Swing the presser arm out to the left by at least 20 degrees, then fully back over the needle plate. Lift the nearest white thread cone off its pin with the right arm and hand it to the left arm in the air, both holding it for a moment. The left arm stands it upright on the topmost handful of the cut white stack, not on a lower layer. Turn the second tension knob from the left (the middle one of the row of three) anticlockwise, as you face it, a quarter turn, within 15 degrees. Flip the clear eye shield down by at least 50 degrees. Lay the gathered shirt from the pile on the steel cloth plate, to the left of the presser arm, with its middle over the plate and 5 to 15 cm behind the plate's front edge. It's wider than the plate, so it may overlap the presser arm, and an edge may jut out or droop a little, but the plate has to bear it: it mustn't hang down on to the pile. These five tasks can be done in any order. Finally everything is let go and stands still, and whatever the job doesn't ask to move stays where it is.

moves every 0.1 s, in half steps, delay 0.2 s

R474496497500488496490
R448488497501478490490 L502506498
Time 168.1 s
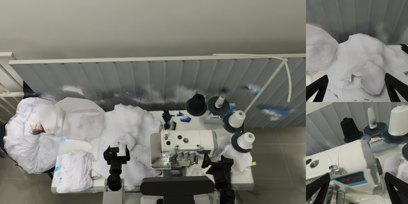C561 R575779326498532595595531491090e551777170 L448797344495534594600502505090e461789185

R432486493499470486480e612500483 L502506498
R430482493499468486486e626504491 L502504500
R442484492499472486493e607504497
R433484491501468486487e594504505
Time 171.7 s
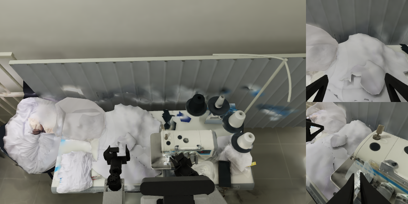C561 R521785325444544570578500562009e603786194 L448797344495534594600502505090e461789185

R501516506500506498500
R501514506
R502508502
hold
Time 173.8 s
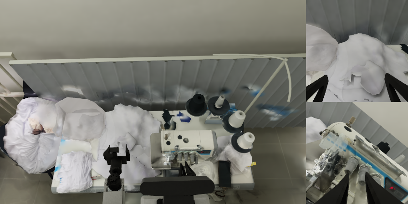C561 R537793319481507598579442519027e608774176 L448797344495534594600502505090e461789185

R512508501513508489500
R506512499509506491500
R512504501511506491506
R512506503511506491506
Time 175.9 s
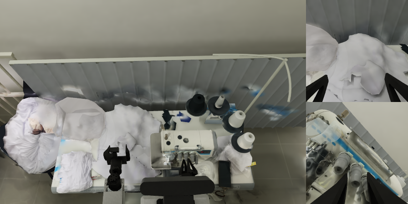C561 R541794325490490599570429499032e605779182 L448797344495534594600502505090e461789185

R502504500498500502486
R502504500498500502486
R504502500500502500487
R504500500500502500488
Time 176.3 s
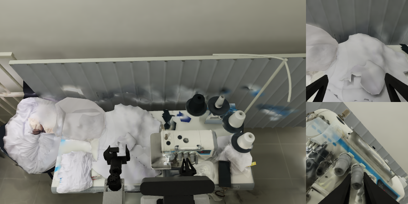C561 R541794325490491599570429501020e604779182 L448797344495534594600502505090e461789185

R504500500500502500493
R504500500500502500493
R504500500500502500493
hold
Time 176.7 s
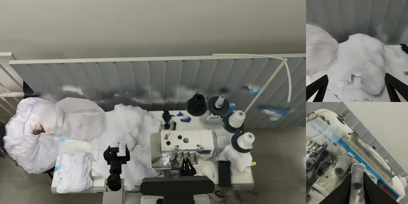C561 R541794325490491599570429501020e604779182 L448797344495534594600502505090e461789185

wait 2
R502500502502502482490
R500502502503504466490
R500504500505506428490
R500504500508506402490
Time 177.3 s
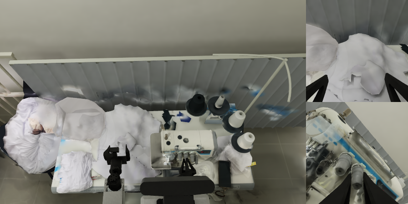C561 R541794325491491599565424499020e605779183 L448797344495534594600502505090e461789185

R504502500507504432490
R504500502507504430490
R504498502510508401490
R508496503512510381490
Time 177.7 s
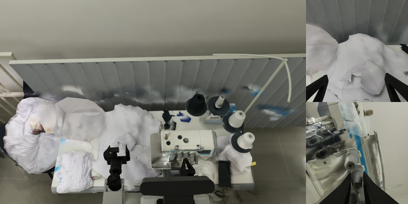C561 R540795325490492599518402494020e614779189 L448797344495534594600502505090e461789185

R506496503513508369490e523494514
R506496503514508385490e484500480
R506496503513510395490e464506462
R506498499510510419490e467506467
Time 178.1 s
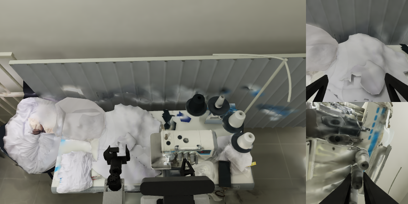C561 R540796325489494599471405491020e622777197 L448797344495534594600502505090e461789185

R506498499508510442490e476504476
R504496498505506466490e485502486
R502496498503502490490
R502496500
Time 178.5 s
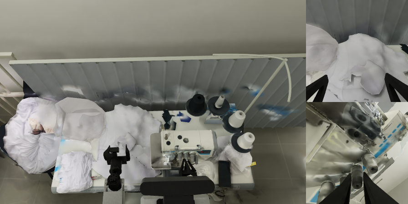C561 R541797325490494599433427489020e618778193 L448797344495534594600502505090e461789185

R502494500
R502494500
R502496500
R502494500500502500514
R502496500500500500513
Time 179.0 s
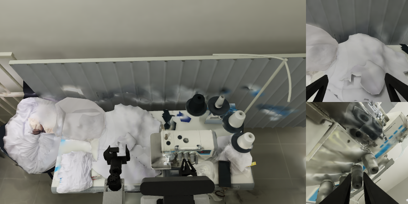C561 R541797325490494599431428489020e617778192 L448797344495534594600502505090e461789185

R500496500500500500510
R496510498
R498512498
R498510498
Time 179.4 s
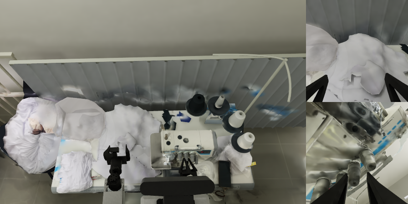C561 R541794325490492599431428487031e617778191 L448797344495534594600502505090e461789185

R502506480
R504504460498500496500
R496508457493496485500e498478456
R485516464488490479500e502480464
R476516481484488474500
R470514495483486472500
R469508507485482468500e632474670
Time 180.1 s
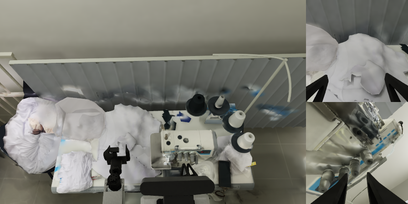C561 R540797318486499599424436489031e620774188 L448797344495534594600502505090e461789185

R475506514486480462500e626470688
R473512511481478454500e600472667
R467518509477474447500e578474645
R465520507476472443500e558480626
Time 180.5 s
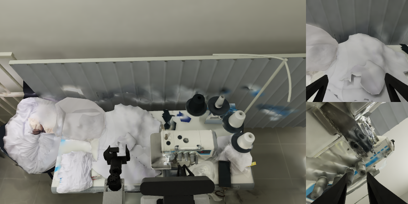C561 R534799318480510597418444488031e632773202 L448797344495534594600502505090e461789185

R467518509476474443500e539488612
R465516513477476445500e518498602
R460516514479478450500e501508593
R462514520484482456500e487516585
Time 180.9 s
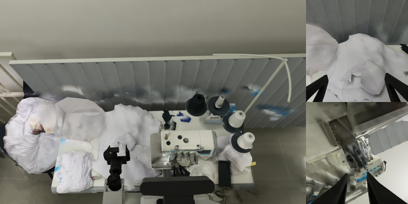C561 R528803318472529592408465483031e639771219 L448797344495534594600502505090e461789185

R463510524491486467500e480520576
R467506525494490477500
R478504520497494486500
R487508513499498490500e491504547
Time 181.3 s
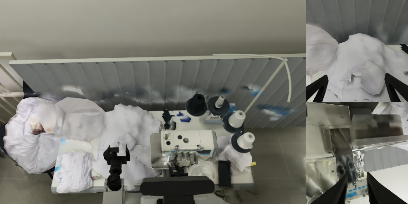C561 R522806320472545585404488475031e638773233 L448797344495534594600502505090e461789185

R487510509497498492500e497498552
R488506515499498492500
R493498525503500490500
R489506513501498490500e492498543
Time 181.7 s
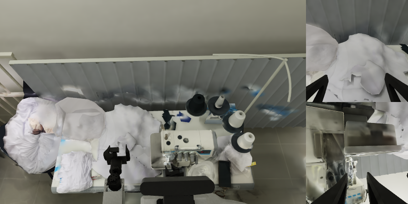C561 R518808321473550582404494473031e635774241 L448797344495534594600502505090e461789185

R485508505499496492500e495494550
R493502509
R502492518
R502500504
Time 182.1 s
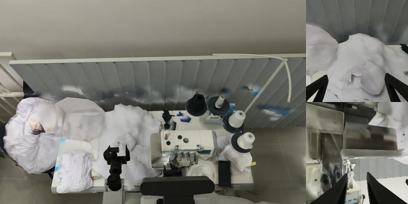C561 R516810322475551582404499471031e634774247 L448797344495534594600502505090e461789185

R498504496
R498504498
R500504498
R500504498
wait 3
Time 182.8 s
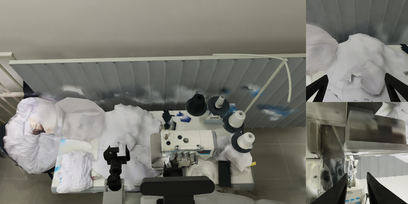C561 R516808325476550583404500472031e634774249 L448797344495534594600502505090e461789185

hold
R502508504
R503518510
R503522512
R503518514e503490534
R499516512500502502493e504488541
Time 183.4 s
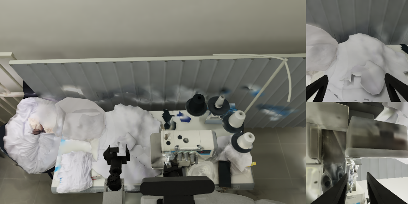C561 R517811325476551583404501472031e634774250 L448797344495534594600502505090e461789185

R500508520502502502493
R490498523504504500490
R469498509502500500494
R451496503e466514539
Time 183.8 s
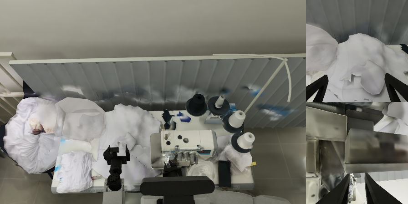C561 R517815327476551583404500472023e634773255 L448797344495534594600502505090e461789185

R447496503e463512547
R465494509
R471492513500500502505
R473494511502500500505
